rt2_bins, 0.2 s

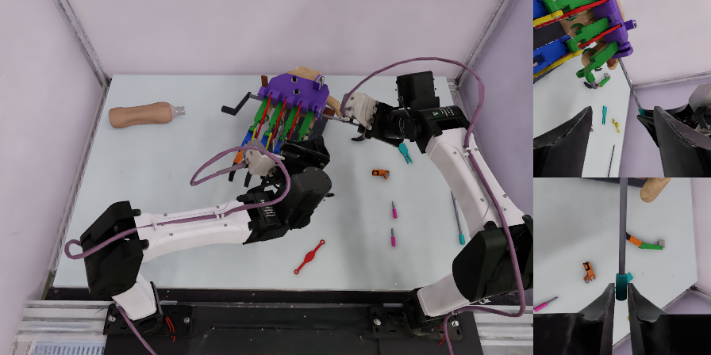R 390 -220 222, 56 36 -75, 83 -28 48, 11. L 306 -53 263, 99 -1 -17, 15 -42 89, 62. Camera -174 18 958, 51 2 -86, 2 -100 -1

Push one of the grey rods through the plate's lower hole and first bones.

0 128 128 128 128 128 128 229 128 128 128 128 128 128 70
